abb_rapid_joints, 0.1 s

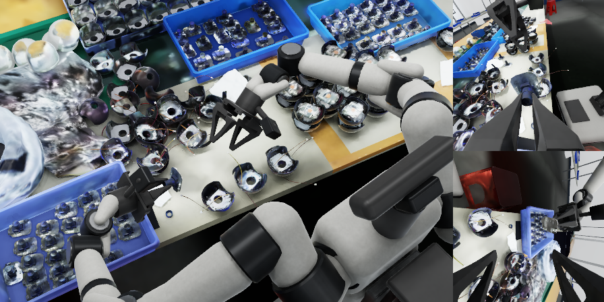R joints -39 35 -42 -83 -29 -67 -39, 413 5 212, -18 81 -56, 13 58 80, 81. L joints -35 67 -55 -86 42 -41 -66, 405 178 202, -1 -94 -35, -97 9 -21, 15. Camera -141 409 1282, 42 -31 -85, -59 -80 0
T_ROB_R: MoveAbsJ [-39.1,35.3,-42.2,-83.2,-28.7,-67.5,-39.4], vmax, fine, tool0;
T_ROB_R: g_MoveTo 80.9;
T_ROB_L: MoveAbsJ [-35.3,66.9,-54.6,-86.0,42.2,-41.2,-66.1], vmax, fine, tool0;
T_ROB_L: g_MoveTo 14.8;

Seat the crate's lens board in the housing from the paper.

T_ROB_R: MoveAbsJ [-35.9,33.3,-39.8,-80.7,-26.4,-69.1,-35.3], vmax, fine, tool0;
T_ROB_L: MoveAbsJ [-31.5,64.7,-53.9,-85.6,49.6,-43.6,-66.9], vmax, fine, tool0;
T_ROB_L: g_MoveTo 0.0;
